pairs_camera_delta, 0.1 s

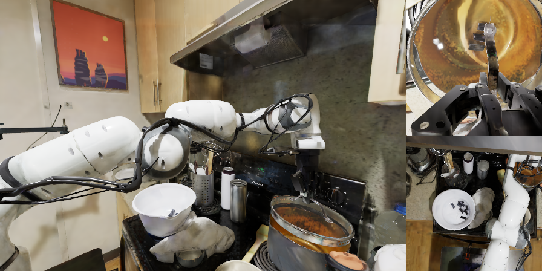R 347 210 540, -1 100 -3, 92 2 39, 13. Camera 502, -1 -99 -13

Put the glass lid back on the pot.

position x=+0 y=+8 z=+2 rotation rx=-0.7 ry=+0.0 rz=+0.0 grip=-13
